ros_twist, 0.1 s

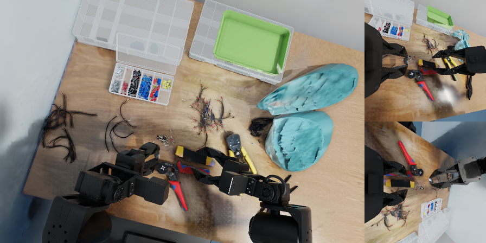R 317 -44 72, 13 69 -72, 99 0 17, 46. L 304 80 84, 38 -39 -84, -92 -10 -37, 28. Camera 293 74 843, 17 -6 -98, 25 -96 10

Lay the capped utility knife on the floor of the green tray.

right_twist: {linear: {x: 0.011, y: -0.007, z: -0.005}, angular: {x: 0.00, y: 0.11, z: -0.05}}
right_gripper: {position: 0.058}
left_twist: {linear: {x: 0.000, y: 0.000, z: 0.000}, angular: {x: 0.00, y: 0.00, z: 0.00}}
left_gripper: {position: 0.000}
